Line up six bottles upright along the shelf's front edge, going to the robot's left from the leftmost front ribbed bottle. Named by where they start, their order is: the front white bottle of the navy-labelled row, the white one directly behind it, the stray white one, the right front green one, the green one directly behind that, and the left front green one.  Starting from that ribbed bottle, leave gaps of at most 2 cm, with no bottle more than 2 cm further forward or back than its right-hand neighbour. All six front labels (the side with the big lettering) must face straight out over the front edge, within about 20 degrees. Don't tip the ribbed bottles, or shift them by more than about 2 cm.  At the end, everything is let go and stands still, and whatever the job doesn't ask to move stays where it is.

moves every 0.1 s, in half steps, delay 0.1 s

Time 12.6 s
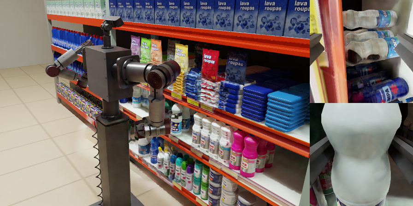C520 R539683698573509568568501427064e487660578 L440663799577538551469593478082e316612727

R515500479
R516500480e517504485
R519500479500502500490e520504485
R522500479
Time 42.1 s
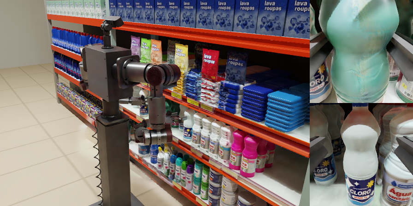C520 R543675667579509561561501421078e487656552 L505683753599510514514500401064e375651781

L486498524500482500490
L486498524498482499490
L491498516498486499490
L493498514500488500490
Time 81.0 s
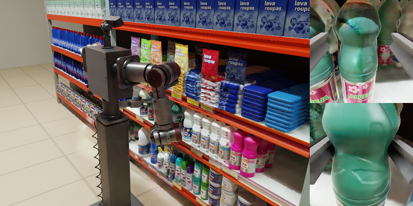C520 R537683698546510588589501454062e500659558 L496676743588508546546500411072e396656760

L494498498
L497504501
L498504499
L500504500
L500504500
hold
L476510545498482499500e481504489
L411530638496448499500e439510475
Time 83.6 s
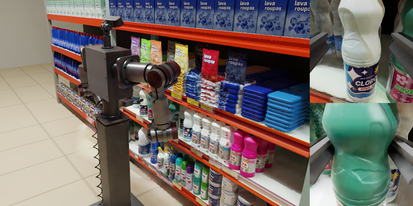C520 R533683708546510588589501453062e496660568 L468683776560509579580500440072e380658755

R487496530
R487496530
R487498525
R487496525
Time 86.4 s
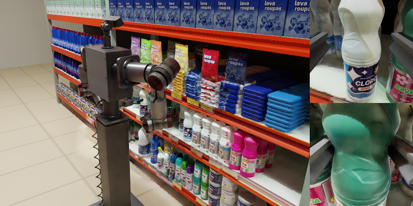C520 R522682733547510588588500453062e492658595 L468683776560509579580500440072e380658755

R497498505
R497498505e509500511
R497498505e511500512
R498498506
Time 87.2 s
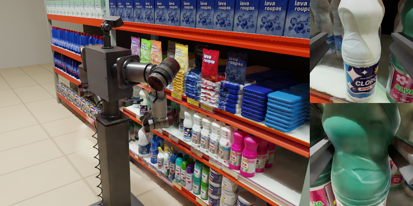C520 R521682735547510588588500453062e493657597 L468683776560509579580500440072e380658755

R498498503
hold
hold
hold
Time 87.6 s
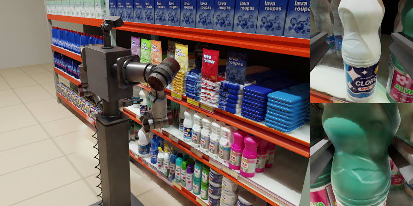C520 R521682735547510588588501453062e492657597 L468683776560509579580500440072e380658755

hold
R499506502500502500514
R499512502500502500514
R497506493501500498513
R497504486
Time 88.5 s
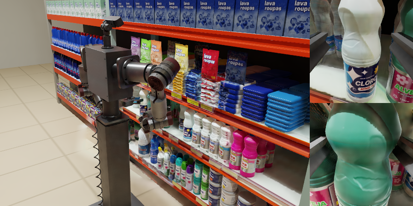C520 R519681733547508588588501453075e492658595 L468683776560509579580500440072e380658755

R490506479
R488506475
R491508482
R487492474
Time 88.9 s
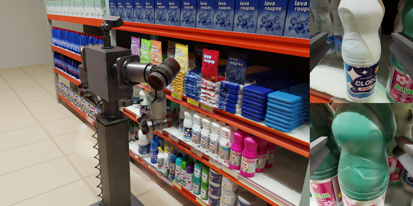C520 R517681729547508588588501453075e490659591 L468683776560509579580500440072e380658755

R482476463e494506457
R479474456e488506450
R479474456
R485490473
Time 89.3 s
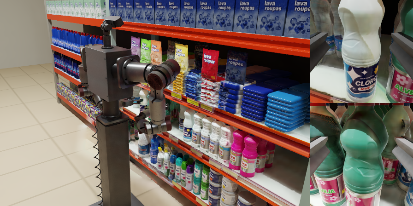C520 R513674722547507588588500453075e489659584 L468683776560509579580500440072e380658755

R495504489
R499506497
R501504498
R500504500
R498506499
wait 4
R521508495499506502500e499500504
R569524477498524503500e495496521
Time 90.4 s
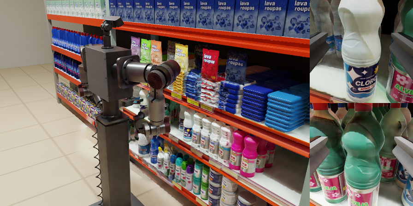C520 R514675720548508587588501452075e487659583 L468683776560509579580500440072e380658755

R614536455499544502500e491494538
R627534437500554500500e487490550
R606522432501548498500e490490546
R564508450502532497500e493492531
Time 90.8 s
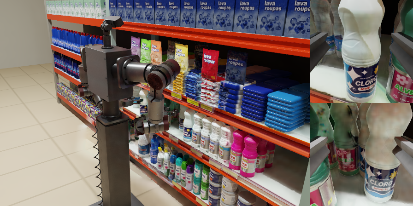C520 R538683707575510566566501425075e485658588 L468683776560509579580500440072e380658755

R524500480501514498500e497496515
R504498498
hold
hold
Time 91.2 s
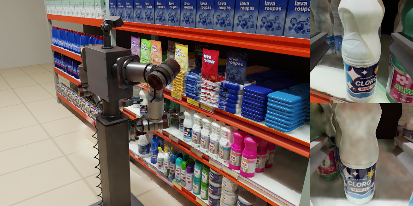C520 R541684704579509561561501421075e485657591 L468683776560509579580500440072e380658755

hold
R509500508500498500508
R519500515500496500508
R524500519500496500506
R524500519
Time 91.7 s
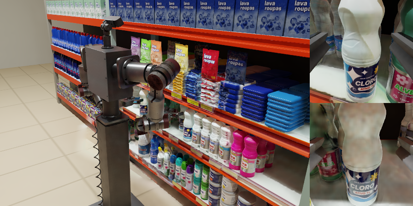C520 R543683707577509563563501422081e487657592 L468683776560509579580500440072e380658755

R522500518
R519500515501498498500
R516498516e523502509
R517498514
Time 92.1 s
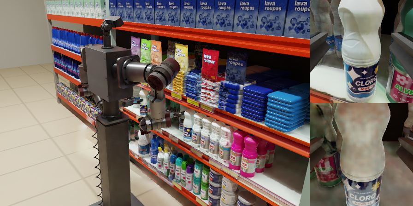C520 R547684711577509564564501423081e490658594 L468683776560509579580500440072e380658755

R515498513500498500500
R514498512
R513500509
R510498510
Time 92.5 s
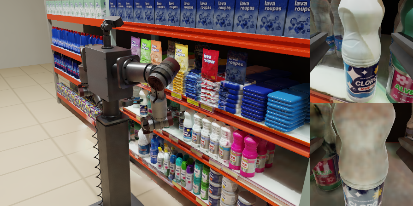C520 R550683713576509564564501424081e493658596 L468683776560509579580500440072e380658755

R509500508
R508500506
R508498506
R508500506500498500500e518502503
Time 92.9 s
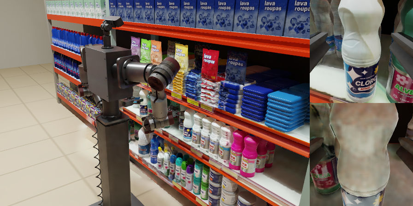C520 R551683714576509564564501424081e494657597 L468683776560509579580500440072e380658755

R505500506e518502503
R505498506
R507498505
R505500503
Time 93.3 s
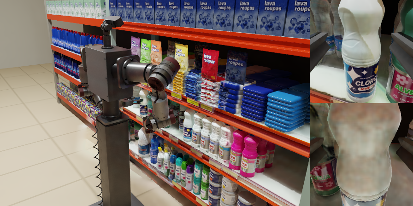C520 R553683715576509565565501424081e496658598 L468683776560509579580500440072e380658755

R505500503
R504500505
R502498504
R503500502
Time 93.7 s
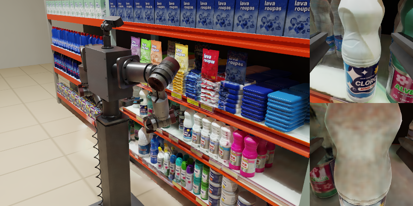C520 R554683716576509565565501424081e497657599 L468683776560509579580500440072e380658755

R503500502
R504500505
R504500505
R505500503e514502500
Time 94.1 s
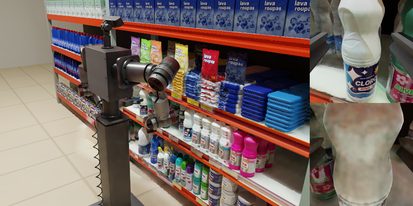C520 R554683716576509565565501424081e497657599 L468683776560509579580500440072e380658755

R503500502e514502500
R502496504
hold
hold
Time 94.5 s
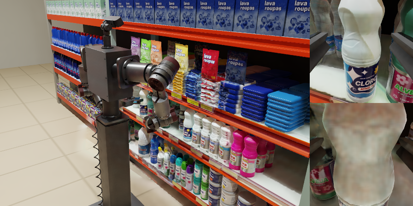C520 R555683717576509565565501424081e499657600 L468683776560509579580500440072e380658755

hold
hold
R502500501500498500460
R502500501500498500460
R501502498500500500460
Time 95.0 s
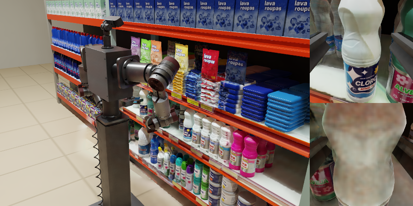C520 R555683717575509565565501424066e499657600 L468683776560509579580500440072e380658755

R500502500500500500460
R499500502498500499460
R500500500498500499460
hold
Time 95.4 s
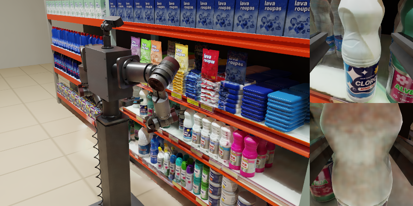C520 R555683717575508565565501424065e499657600 L468683776560509579580500440072e380658755

hold
R500496500
R500492500
R500494500
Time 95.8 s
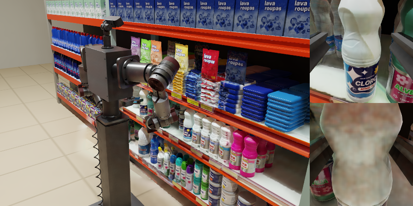C520 R555683717575509565566500425065e499657600 L468683776560509579580500440072e380658755

hold
hold
hold
R499498497
R498496496
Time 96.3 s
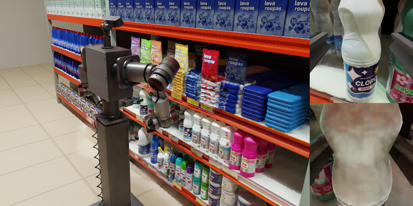C520 R555683717575509565566500424065e499658599 L468683776560509579580500440072e380658755

R492496487
R486498478500502500490
R485500473500504500490
R484500474
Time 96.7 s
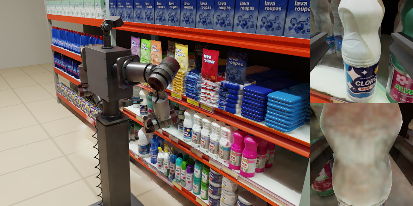C520 R553683713576510564564500423065e497658596 L468683776560509579580500440072e380658755

R483500476500504500490
R485500475
R487498476500504500490
R486500478
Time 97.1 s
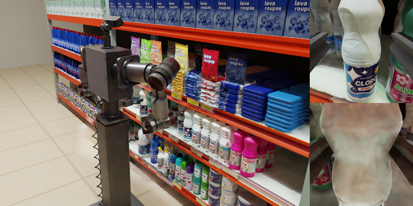C520 R550683708578510562562500422065e495659594 L468683776560509579580500440072e380658755

R490500486
R492500487
R494498484
R495500482
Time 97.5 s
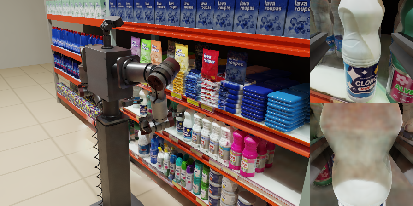C520 R548683705578510562562501422065e494659591 L468683776560509579580500440072e380658755

R497500483
R497498486
R496498488
R496498488
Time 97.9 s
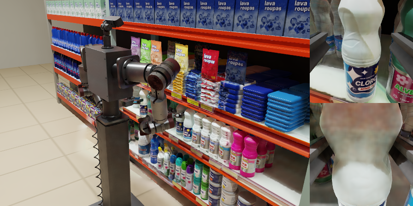C520 R547683702578510562562501422065e493660588 L468683776560509579580500440072e380658755

R497498491
R498498492
R498498492
R498498492
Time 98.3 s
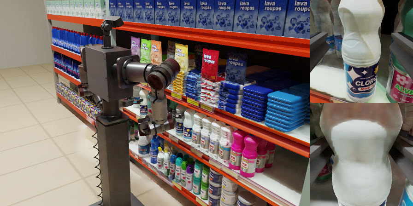C520 R547683701578510562562501422065e493660586 L468683776560509579580500440072e380658755

R497498493
R497498493
R499498494
R499498494
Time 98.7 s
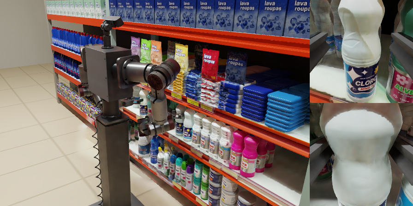C520 R546683699578510562562501422065e493660585 L468683776560509579580500440072e380658755

R498498496
R498498496
R499498494
R499498494
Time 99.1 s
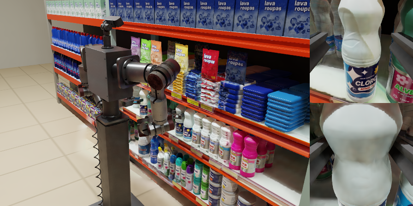C520 R546683698578510562562501422065e493660584 L468683776560509579580500440072e380658755

R499498494
R499498494
R499498494
R499498494
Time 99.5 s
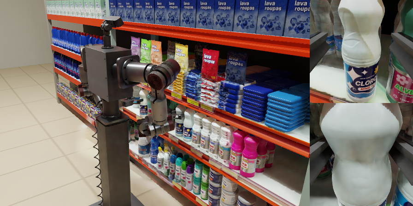C520 R546683697578510562562501422065e493660583 L468683776560509579580500440072e380658755

R499498497
hold
hold
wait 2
R500504500500502500514
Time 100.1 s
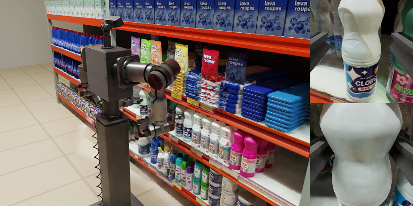C520 R546683697578510562562501422065e493660583 L468683776560509579580500440072e380658755

R498510499500502500512
R495506497498500499511
R490504493
R488504489
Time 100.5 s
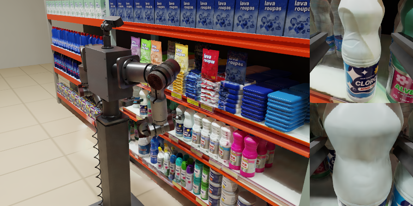C520 R545683697579509561562500421076e492660583 L468683776560509579580500440072e380658755

R486504488
R487504491
R487504491
R491504492
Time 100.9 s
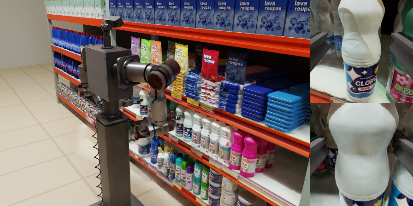C520 R543683695579509561561500421076e491660582 L468683776560509579580500440072e380658755

R493504495
R490502490
R481502485
R483504486
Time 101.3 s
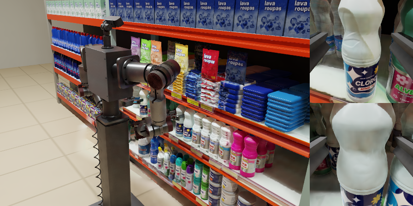C520 R541683693579509561561500421076e490660580 L468683776560509579580500440072e380658755

R478490482
R470474477
R466470472
R464470470
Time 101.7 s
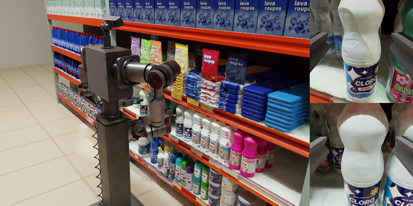C520 R535678689578508561562500421076e487660576 L468683776560509579580500440072e380658755

R478484482e477494474
R492500494e487496486
R499506497
hold
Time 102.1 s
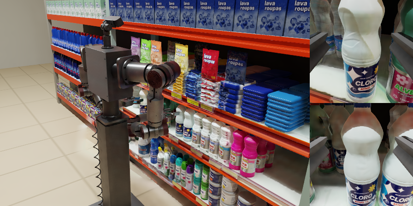C520 R532675686579508561562500421076e484659572 L468683776560509579580500440072e380658755

hold
R498508479e504500476
R491516421e508496425
R482522358496498502500e511484369
R470520326492496504500e512464338
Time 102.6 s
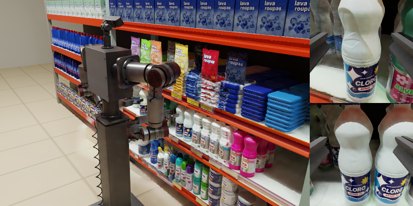C520 R530677672578509562562502422076e485657561 L468683776560509579580500440072e380658755

R465512337493494507500e512452350
R473506389494496505500e510458398
R488504448e504480456
R497502486
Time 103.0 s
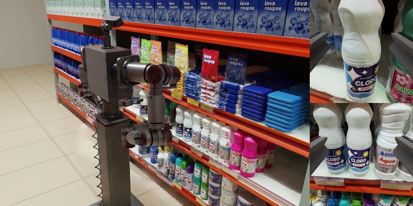C520 R525678649576514563564501423076e487651540 L468683776560509579580500440072e380658755

hold
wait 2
L508500510500500500509
L515500517500500500509
L518500523500500500507
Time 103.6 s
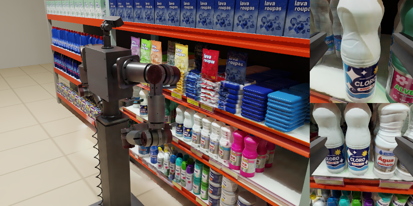C520 R525678649576514563564501423076e487651539 L469684777560509579580500440079e380658756

L517500521
L515500520
L515500517
L513500516
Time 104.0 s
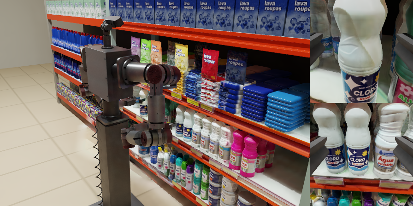C520 R525678649576514563564501423076e487651539 L473684781560509579580500440080e382658758

L511500515
L510498514
L509498511
L509500511
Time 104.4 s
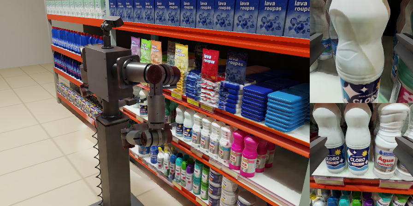C520 R525678649576514563564501423076e487651539 L475684783560509579580500440080e383657760

L508500510
L508500510
L506500509
L505500506
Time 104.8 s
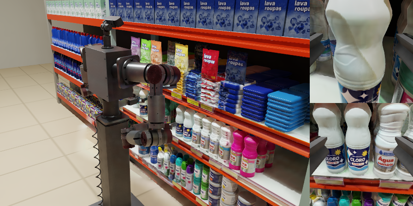C520 R525678649576514563564501423076e487651539 L476684785560509579580500440080e383657761

L505500506
L505500506
L503498507
L503500507
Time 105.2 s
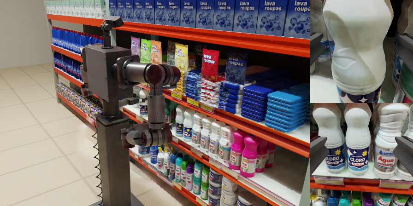C520 R525678649576514563564501423076e487651539 L477684786560509579580500440080e384657762

L504500505
L504500505
L504500505
L502500504
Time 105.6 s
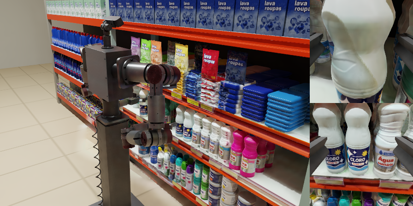C520 R525678649576514563564501423076e487651539 L478684787560509579580500439080e384657762

L502500504
L504500505
L504500505
L502500504
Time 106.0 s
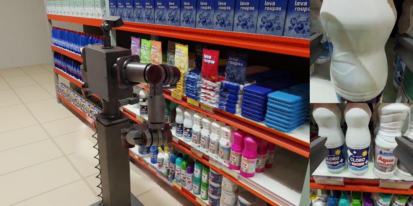C520 R525678649576514563564501423076e487651539 L478684788560509579580500439080e384657763

L502500504
L505498503
L503498502
hold
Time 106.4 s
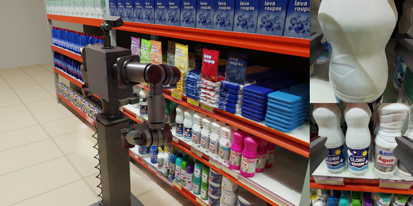C520 R525678649576514563564501423076e487651539 L479684789560509579580500440080e385657763

hold
hold
L500500500500500500460
L500500500500500500460
L500500500500500500460
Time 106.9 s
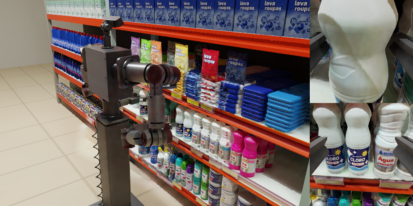C520 R525678649576514563564501423076e487651539 L479683789560509579580500440066e385657763

L500502500500500500460
L500500500500500500460
L500500500500500500460
hold
